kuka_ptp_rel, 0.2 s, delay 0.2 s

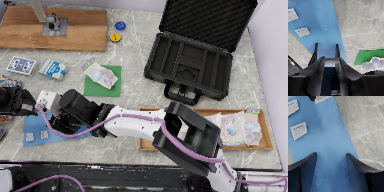R joints 65 128 82 10 -12 -8, 216 224 20, 15 80 -57, 98 -19 -1, 52. L joints 14 81 55 -63 10 -73, 230 300 89, 5 -17 -98, 100 -4 6, 26. Camera 13 4 707, 41 -9 -91, 0 -100 9

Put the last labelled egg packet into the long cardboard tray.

R: PTP_REL {A1 -0.56, A2 -0.81, A3 0.37, A4 -2.15, A5 0.31, A6 0.08}
R: GRIP(87.0)
L: PTP_REL {A1 0.22, A2 0.21, A3 0.64, A4 -0.74, A5 0.40, A6 1.10}
L: GRIP(19.7)
